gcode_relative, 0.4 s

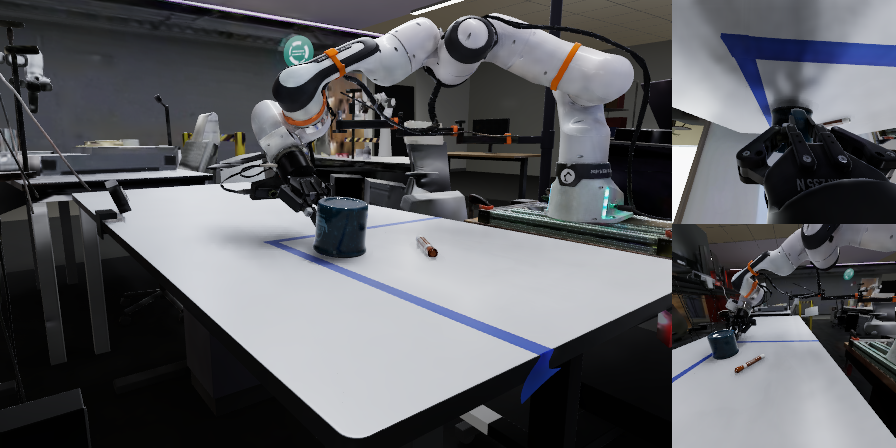R 676 -138 54, -2 75 -66, -100 -4 -3, 25. Camera 1140 661 218, -52 -83 -19, -85 53 -1

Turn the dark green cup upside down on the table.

G91 G1 X-0.3 Y-0.2 Z-1.0 A0.2 B0.0 C0.0 S0.3
